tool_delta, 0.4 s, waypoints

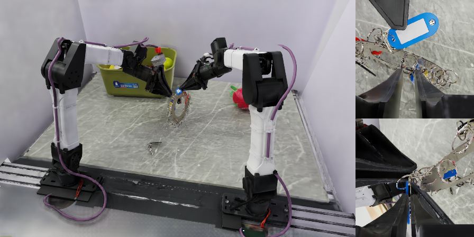R 19 505 829, -80 53 27, 55 84 -1, 3. L -35 527 826, 92 33 -23, -24 1 -97, 14. Camera 705, 0 62 78, 100 0 0

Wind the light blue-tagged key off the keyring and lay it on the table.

R488502491466495490497 L497503499499502497499
